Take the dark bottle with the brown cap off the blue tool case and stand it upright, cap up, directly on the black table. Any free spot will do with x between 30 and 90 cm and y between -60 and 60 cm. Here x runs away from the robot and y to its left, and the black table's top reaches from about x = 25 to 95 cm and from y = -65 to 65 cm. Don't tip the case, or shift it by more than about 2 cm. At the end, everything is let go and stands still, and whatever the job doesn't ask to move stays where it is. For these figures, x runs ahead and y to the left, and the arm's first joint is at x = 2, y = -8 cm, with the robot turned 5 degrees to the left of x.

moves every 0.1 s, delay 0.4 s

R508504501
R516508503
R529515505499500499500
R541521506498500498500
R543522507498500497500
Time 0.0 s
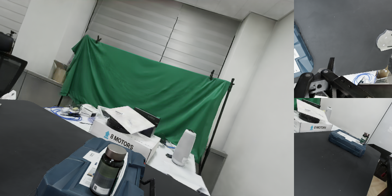C501 R406465334481595523405476520084e400415199

R544523507497500497500
R545523508497499496500
R547524508497499496500
R536517506498499497500
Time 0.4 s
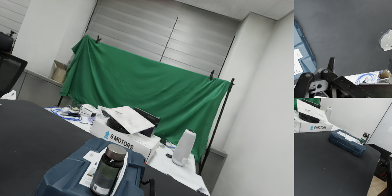C501 R413468335481596522405476521084e401413201

R537516506498499497500
R540516507497499496500
R546517508497499496500
R538513507497499496500
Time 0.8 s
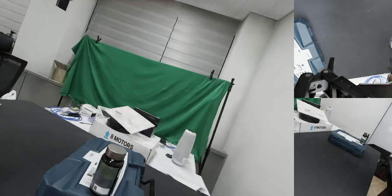C501 R424475336483597519405479522084e401410207

R539515508497499496500
R541516509497499496500
R546518509496499496500
R538514507497499497500
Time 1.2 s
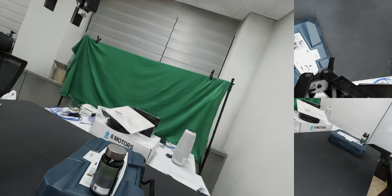C501 R434481338485598517404482523084e403407213

R540515508496499496500
R542516508496499496500
R547519509496499495500
R538515507497499496500
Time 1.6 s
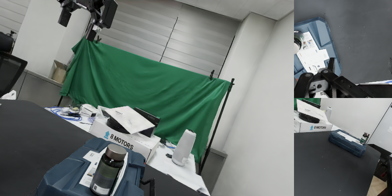C501 R444486340488598514404485523084e405404220

R539517507496499496500
R541519507496499496500
R546521508496499496500
R538517506497499496500
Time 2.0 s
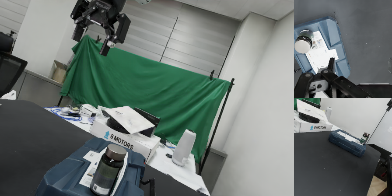C501 R454492341491599510404488524084e407401228

R538519506497499496500
R539522507496499496500
R543525507496499496500
R536520506497499497500
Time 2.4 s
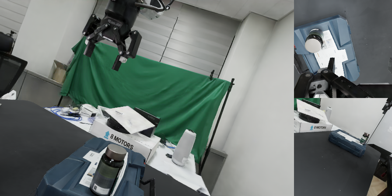C501 R464498343493600507404491525084e410400237

R536523506497499497500
R536526506497499497500
R539530507497499496500
R532523506498499497500
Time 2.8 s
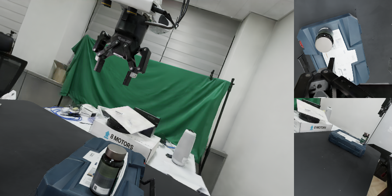C501 R473505345495600504403494526084e413400246

R530527506498499498500
R527528506
R525529506499499499500
R520523505
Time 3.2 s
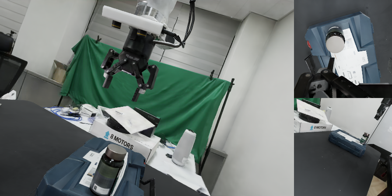C501 R482513346498600501403498526084e417401255

R515521505
R512517505
R510515505
R509513504
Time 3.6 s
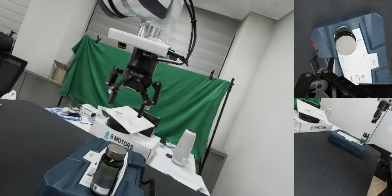C501 R488521346500600498403500525084e420402264

R508511504
R507507503
R506506503
R506506503
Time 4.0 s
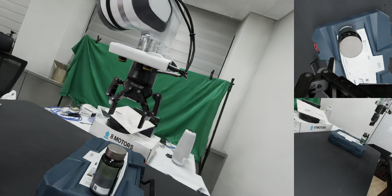C501 R491527347500600497403501525084e422404269

R506507503
R505507503
R505505502
R504503502
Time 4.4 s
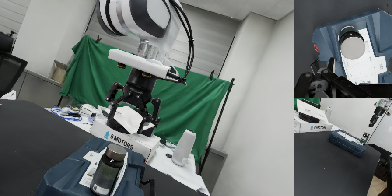C501 R492530347500600497403501525084e423405271

R504500502
R504499502
R504499502
R504499502
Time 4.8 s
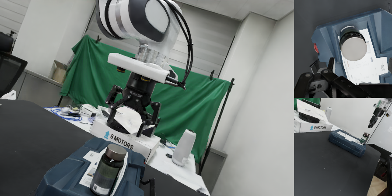C501 R492533347500600497403501525084e423405272

R503499502
R502499502
hold
hold
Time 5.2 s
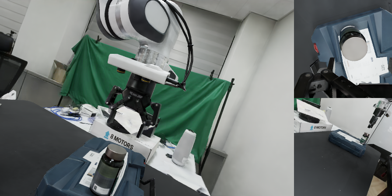C501 R492533348500600498403501525084e423406273

hold
hold
hold
hold
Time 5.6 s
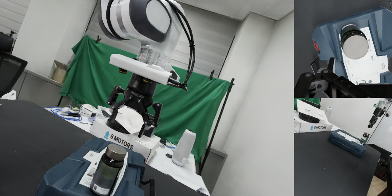C501 R493532348500600499403500525084e424406273

hold
R500508496
R500517493
R500531492
R500541491
R499538492
R498535495
R497529497
R496524498
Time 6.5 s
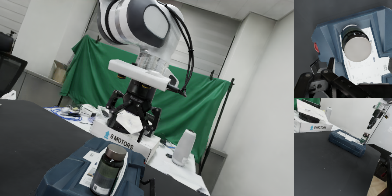C501 R494535348500600499403500525084e424406274

R496517498
R496514497
R497512497
R497511497
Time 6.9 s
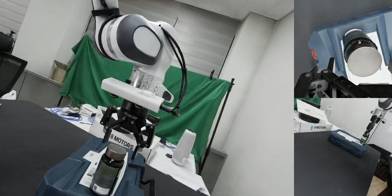C501 R494548346500600498403500525084e427410281

R496511498
R496509498
R496509498
R496509498
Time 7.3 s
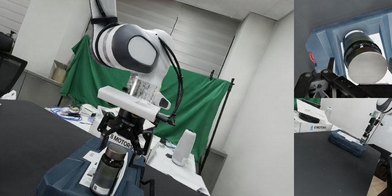C501 R494552346500600498403500525084e428412284

R497507498
R497504498
R497502498
R497500499
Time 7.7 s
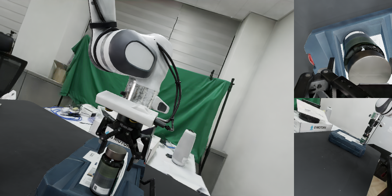C501 R494555346500600498403500525084e429413286

R496500499
R496500499501500500460
R497500498501500500460
R497500497500500500460
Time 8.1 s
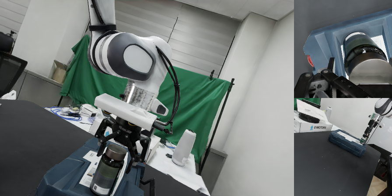C501 R494556346500600498403501525084e429414286

R497499497500500500460
R497499497500500500460
R497499497500500500460
R497499498500500500460
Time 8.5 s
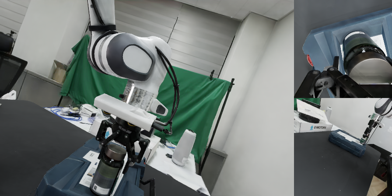C501 R494557346500600499403500525068e430414286

R497499498
R498499498
R498499498
R498499498
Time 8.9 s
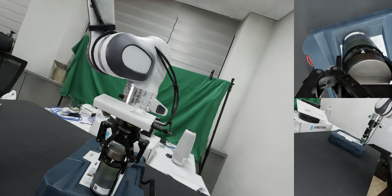C501 R494557346500600499403501525064e430414286

R499499498
hold
hold
hold
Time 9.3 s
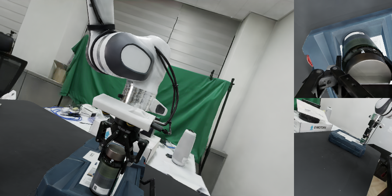C501 R493557346501600499403501525064e429413286

R500490500
R499481500
R488468504
R477456508
R465460512
R457468513
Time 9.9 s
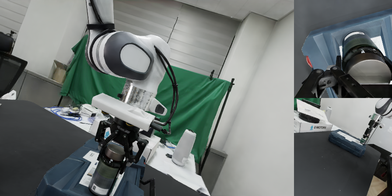C501 R493556346500600499403500525064e429413285

R453478512
R467486508
R468490508
R468492511
